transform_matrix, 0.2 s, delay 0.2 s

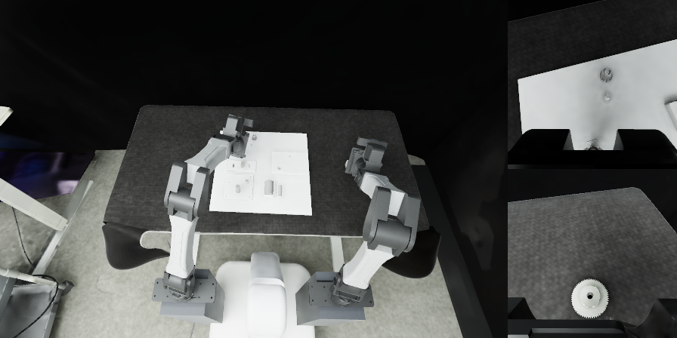R 447 -361 53, 76 -18 -63, -24 -97 0, 47. L 512 97 42, 59 -18 -79, -30 -96 0, 11. Camera -122 18 969, 52 2 -85, 3 -100 -1
right matrix: 0.607 -0.237 0.758 0.447 -0.148 -0.972 -0.185 -0.361 0.780 0.000 -0.625 0.053; gripper: 0.047
left matrix: 0.750 -0.295 0.592 0.512 -0.235 -0.955 -0.179 0.097 0.618 -0.005 -0.786 0.042; gripper: 0.011

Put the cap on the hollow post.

right gripper: 0.048
left matrix: 0.745 -0.294 0.599 0.516 -0.238 -0.956 -0.173 0.097 0.623 -0.014 -0.782 0.038; gripper: 0.000
